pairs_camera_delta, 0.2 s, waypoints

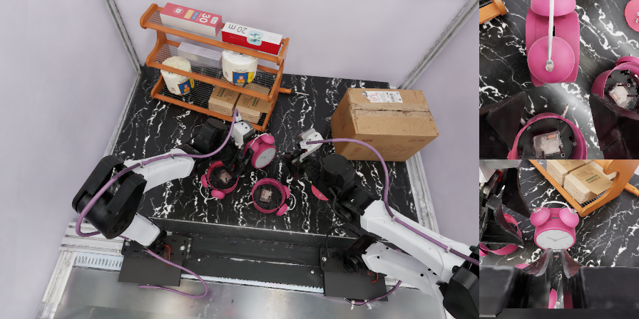R 138 -13 787, -56 -59 58, 82 -51 26, 9. L 13 -5 888, 73 -6 68, 55 64 -53, 85. Camera 882, 1 -45 -89

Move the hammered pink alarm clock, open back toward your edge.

R: position x=-8 y=-14 z=-3 rotation rx=+3.7 ry=-2.7 rz=+2.3 grip=-9 | L: position x=+1 y=+0 z=-1 rotation rx=-0.2 ry=+0.1 rz=+0.2 grip=+1
